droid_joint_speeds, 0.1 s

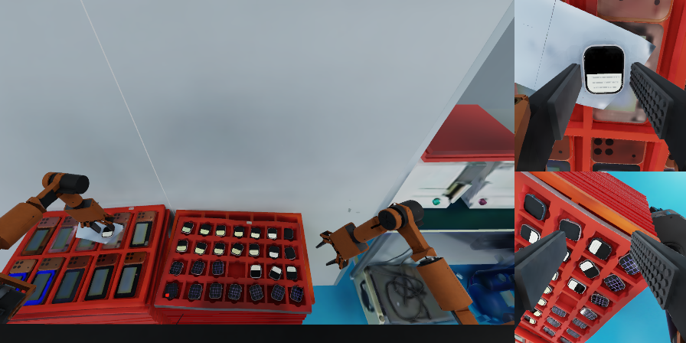R joints 122 -70 -114 -84 40 91 84, 431 -227 122, 18 25 -95, -85 -44 -28, 54. L joints -116 -64 114 -62 -30 74 -16, 552 594 84, 12 4 -99, 16 -99 -2, 43. Torso joints 390. Base. Camera 55 1 926, 69 0 -72, 0 -100 0

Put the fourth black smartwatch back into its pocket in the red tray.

[0.00, 0.00, 0.00, 0.00, 0.00, 0.00, 0.00, 0.24, 0.00, 0.00, 0.00, 0.00, 0.00, 0.00, 0.00, 0.38, 0.000, 0.000, 0.000, 0.00]
